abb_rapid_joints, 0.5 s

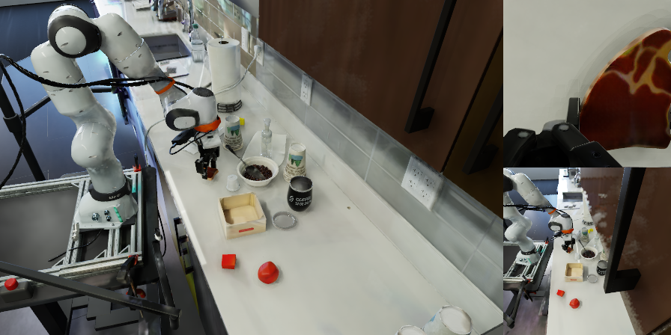R joints -5 -11 14 -164 6 152 40, 353 44 31, -1 -1 -100, 62 79 -1, 65. Camera 260 -1049 925, 18 76 -63, 97 -23 0
MoveAbsJ [-5.3,-11.2,13.8,-163.6,6.3,152.3,39.8], vmax, fine, tool0;
g_MoveTo 64.7;

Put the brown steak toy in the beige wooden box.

MoveAbsJ [-10.8,-19.0,6.1,-158.8,4.4,140.0,29.9], vmax, fine, tool0;
g_MoveTo 24.3;
